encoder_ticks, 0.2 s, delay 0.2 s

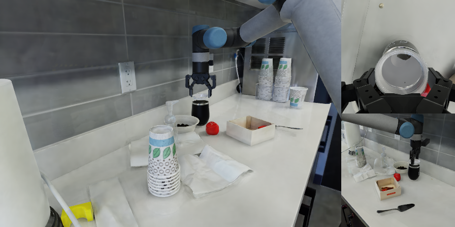R joints -202 -52 68 -106 -90 37, 734 -158 145, 0 0 -100, -86 -51 0, 75. Camera 80 529 368, 75 -58 -31, -62 -78 -4
-255,1457,2825,837,1023,2470,75

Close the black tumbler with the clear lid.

-254,1460,2834,825,1023,2471,35
